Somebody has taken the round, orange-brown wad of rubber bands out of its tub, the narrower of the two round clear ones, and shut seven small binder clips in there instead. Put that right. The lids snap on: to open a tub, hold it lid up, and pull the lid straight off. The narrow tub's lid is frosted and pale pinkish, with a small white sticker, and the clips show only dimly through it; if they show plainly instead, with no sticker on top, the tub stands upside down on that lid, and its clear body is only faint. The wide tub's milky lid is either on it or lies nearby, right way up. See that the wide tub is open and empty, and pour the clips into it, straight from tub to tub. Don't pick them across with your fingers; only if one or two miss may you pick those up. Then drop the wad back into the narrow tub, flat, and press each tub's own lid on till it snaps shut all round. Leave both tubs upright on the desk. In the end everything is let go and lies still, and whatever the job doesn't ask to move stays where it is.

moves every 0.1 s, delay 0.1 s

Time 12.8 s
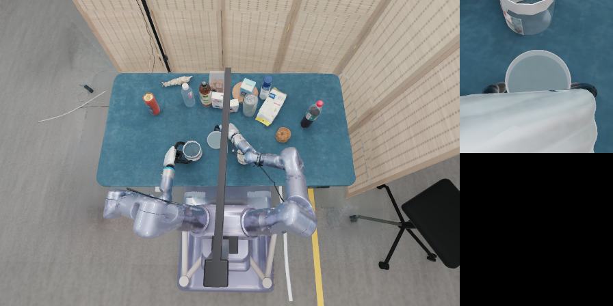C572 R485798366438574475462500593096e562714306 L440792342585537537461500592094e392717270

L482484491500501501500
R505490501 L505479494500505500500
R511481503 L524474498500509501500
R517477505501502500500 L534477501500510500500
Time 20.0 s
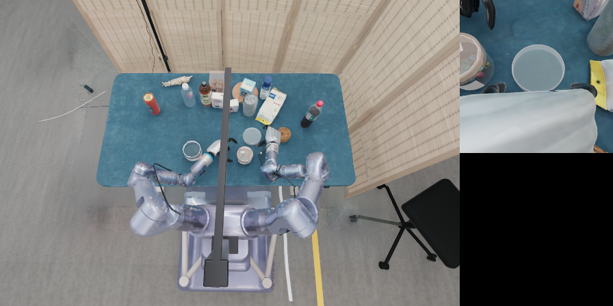C572 R542791365437574524535500594096e584709299 L504790343590538479522500597095e413720297

hold
R496486495499499499500
R493473489
R492468489500499499500
R491472485500498498500
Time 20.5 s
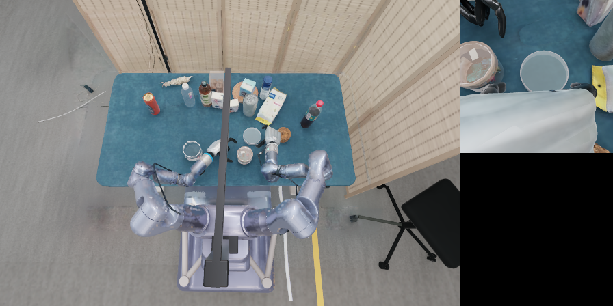C572 R539782360439576521533500594096e585705301 L504790343590538479522500597095e413720297

R489473481500497498500
R489477481500497498500
R488486478500497497500
R485494474499496497500
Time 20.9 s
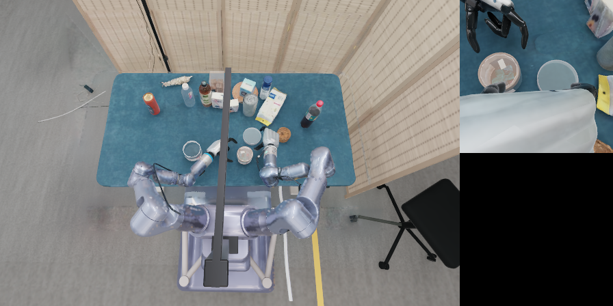C572 R535775351441578518529500596096e584704302 L504790343590538479522500597095e413720297

R484499474499496497500
R491499486500498498500
R492503489500498499500
R493506488500498498500
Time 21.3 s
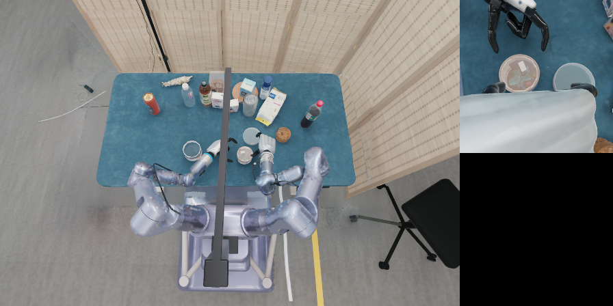C572 R531775345442580516526499596096e581707303 L504790343590538479522500597095e413720297

R491508487499497499500
R493506491
R495504493500499499500
R497504494
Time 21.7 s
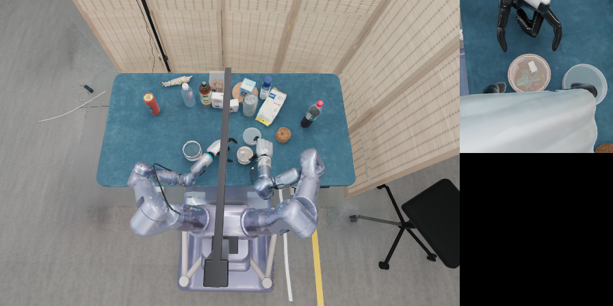C572 R529778341443581514524500597096e579710302 L504790343590538479522500597095e413720297

R497503495
R497503496500499499500
R497503496
R497503496 L500501500
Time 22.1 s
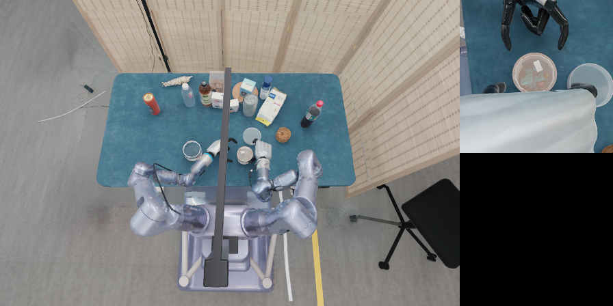C572 R528779339444582513523500597096e577712302 L504790343590538479522500597095e413720297

R497502497 L500501501
L500500500e503498504
hold
hold
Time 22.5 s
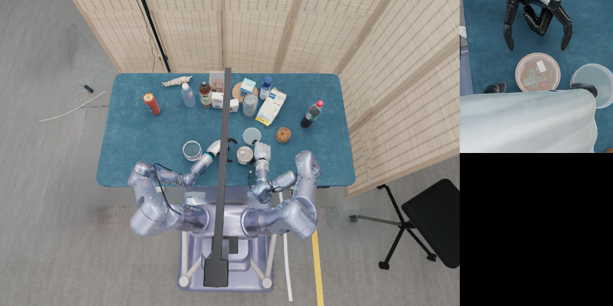C572 R527780338444582513523500597096e576713302 L504790343590538479522500597095e414720298

hold
hold
R494509502 L512504498
R488518503 L523509495
R486518502 L526509493
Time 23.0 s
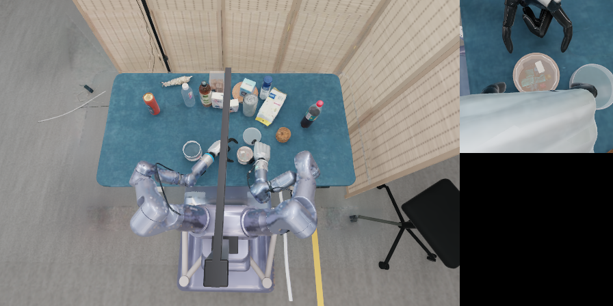C572 R525783339444582514523500597096e574715302 L508792342590538479522500597095e417721298

R489513502 L521508495
R493509501 L515505497
R495507500 L512504497
R497503500500499500467 L506502500500499500460
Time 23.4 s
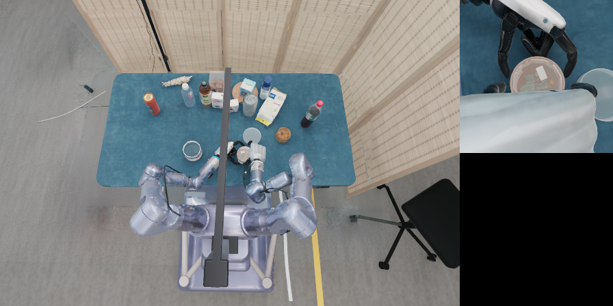C572 R522788339444582513523500597096e571718301 L515794340590538479523500597095e423725297

R498501500500499500467 L502501501500499500460
R499500500500500500488 L500500501500500500485e504496506
R500500501500500500489 L500500500500500500487e504495507
R500495500499500500489 L500500500500500500487
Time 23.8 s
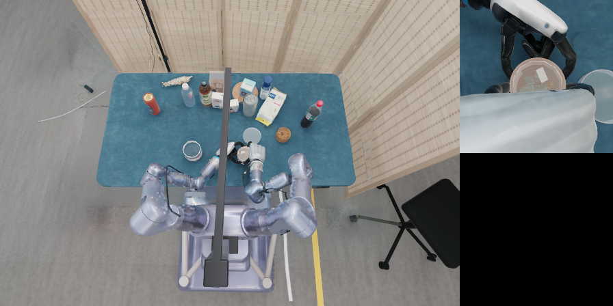C572 R522788339444582513523500597082e571718301 L515794341590538480522500598077e424725298

R499491500499500500489 L500500500500500500487
R499487501
R498486501 L498502501
R498487501 L498501501
